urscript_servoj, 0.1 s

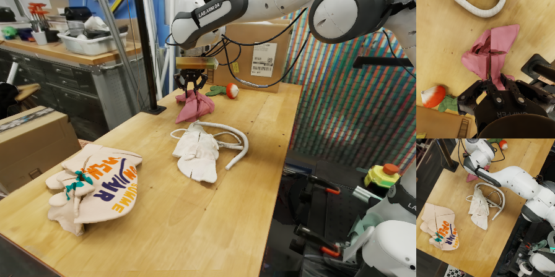R joints 0 47 -14 -68 10 118 36, 765 -127 60, 7 -1 -100, 80 59 5, 25. Camera 271 540 406, 42 -70 -57, -85 -53 2
servoj([0.0035, 0.8117, -0.2511, -1.1907, 0.1769, 2.0528, 0.6303])
rq_move(178)

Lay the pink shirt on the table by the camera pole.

servoj([0.0039, 0.8368, -0.2512, -1.1771, 0.1814, 2.0634, 0.6482])
rq_move(124)
